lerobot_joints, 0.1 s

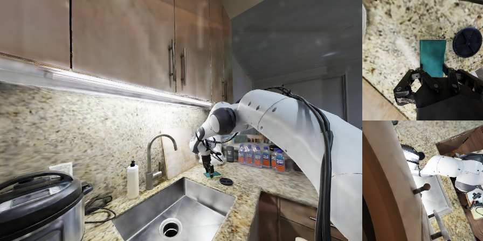R joints -26 54 -14 -73 3 126 -94, 585 -460 167, -15 -11 -98, -85 52 7, 63. Camera 111 324 587, 70 -71 1, -71 -70 -2
{"j1.pos": -25.6, "j2.pos": 54.4, "j3.pos": -13.8, "j4.pos": -73.2, "j5.pos": 2.7, "j6.pos": 126.1, "j7.pos": -93.9, "grip.pos": 71}

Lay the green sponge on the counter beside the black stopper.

{"j1.pos": -26.7, "j2.pos": 55.2, "j3.pos": -12.3, "j4.pos": -71.9, "j5.pos": 3.9, "j6.pos": 127.1, "j7.pos": -95.8, "grip.pos": 26}
